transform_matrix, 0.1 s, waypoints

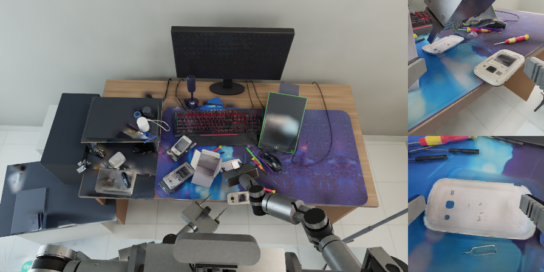R 550 -77 38, 65 29 -70, 40 -92 -2, 78. L 355 -12 77, 74 -62 -25, -64 -77 0, 78. Camera -44 12 1402, 48 3 -87, 4 -100 -1
right matrix: 0.647 0.399 0.650 0.550 0.269 -0.917 0.295 -0.077 0.713 -0.016 -0.701 0.038; gripper: 0.078
left matrix: 0.188 -0.643 0.743 0.355 -0.158 -0.766 -0.623 -0.012 0.969 0.000 -0.245 0.077; gripper: 0.078

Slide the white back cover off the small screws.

right matrix: 0.630 0.414 0.657 0.551 0.284 -0.910 0.302 -0.076 0.723 -0.004 -0.691 0.038
left matrix: 0.185 -0.645 0.741 0.356 -0.153 -0.764 -0.627 -0.011 0.971 0.002 -0.240 0.076
